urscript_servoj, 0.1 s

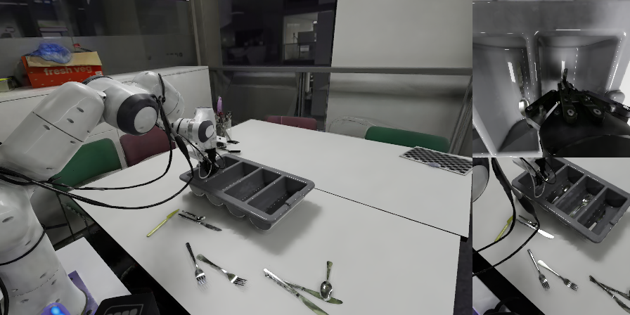R joints -5 51 24 -83 -22 130 26, 696 168 58, -2 2 -100, 1 100 2, 8. Camera 35 -645 639, 66 63 -42, 67 -74 -6
servoj([-0.0914, 0.8914, 0.4161, -1.4513, -0.3805, 2.2604, 0.4520])
rq_move(232)

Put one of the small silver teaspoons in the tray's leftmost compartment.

servoj([-0.0668, 0.9235, 0.4015, -1.4069, -0.4037, 2.2614, 0.4759])
rq_move(255)
